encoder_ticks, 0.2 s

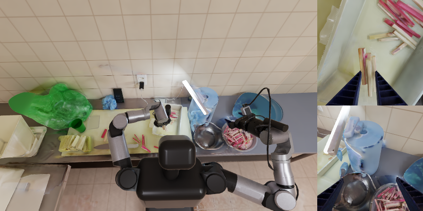R joints 50 -77 -85 -115 -121 66 -108, 341 -413 328, 76 31 -58, 38 -92 0, 103. L joints 71 176 90 -92 99 69 1, 406 14 86, 17 -7 -98, 26 -96 11, 28. Camera -128 36 1230, 53 1 -85, -3 -100 -3
2612,1167,1078,737,667,2801,823,103,2859,4056,3077,1005,3174,2834,2056,28

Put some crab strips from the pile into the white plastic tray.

2612,1167,1078,737,667,2801,823,103,2875,4062,3065,1003,3154,2810,2032,26
